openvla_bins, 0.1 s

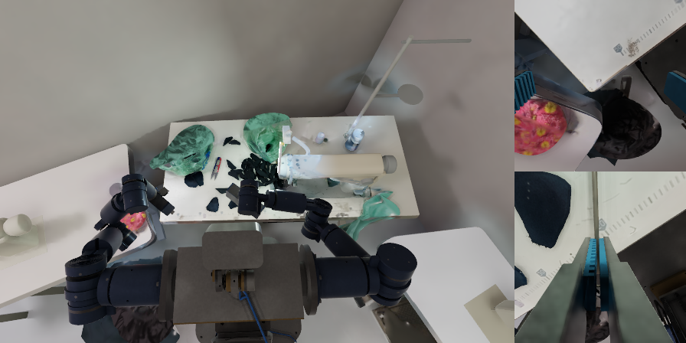R -64 167 1201, -12 39 91, 80 58 -14, 3. L -390 139 1135, 0 37 93, 79 58 -22, 92. Camera 1238, 1 -37 -93

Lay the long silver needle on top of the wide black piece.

115 131 127 130 115 112 0 128 128 128 128 128 128 255
